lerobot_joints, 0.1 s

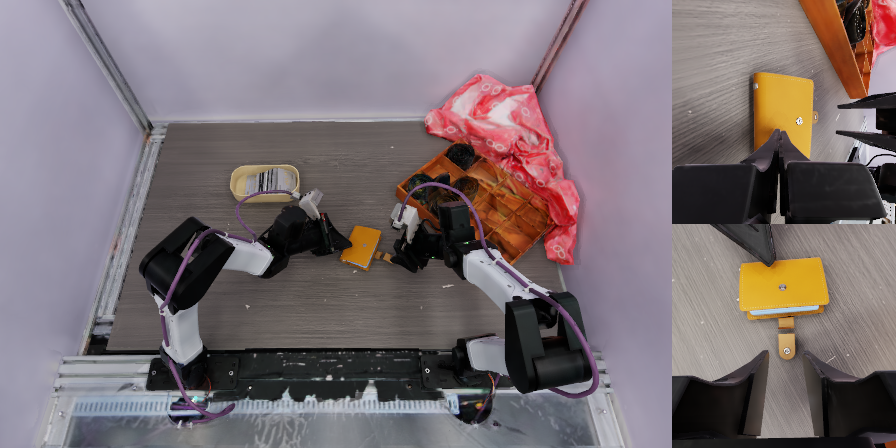R joints 9 74 33 -10 -41 -39, 267 -165 66, 36 72 -59, 89 -45 -1, 37. L joints -39 111 45 39 17 -48, 309 -43 41, 47 -77 -43, -27 -59 76, 0. Camera -158 -29 966, 49 1 -87, -1 -100 -2
{"right_j1.pos": 9.5, "right_j2.pos": 74.1, "right_j3.pos": 32.7, "right_j4.pos": -9.5, "right_j5.pos": -40.9, "right_j6.pos": -38.5, "right_grip.pos": 42, "left_j1.pos": -39.0, "left_j2.pos": 110.6, "left_j3.pos": 44.7, "left_j4.pos": 38.8, "left_j5.pos": 17.5, "left_j6.pos": -48.3, "left_grip.pos": 0}

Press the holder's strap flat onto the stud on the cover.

{"right_j1.pos": 9.5, "right_j2.pos": 74.2, "right_j3.pos": 32.7, "right_j4.pos": -9.3, "right_j5.pos": -40.9, "right_j6.pos": -38.2, "right_grip.pos": 42, "left_j1.pos": -39.1, "left_j2.pos": 110.4, "left_j3.pos": 44.9, "left_j4.pos": 38.3, "left_j5.pos": 17.2, "left_j6.pos": -47.9, "left_grip.pos": 0}
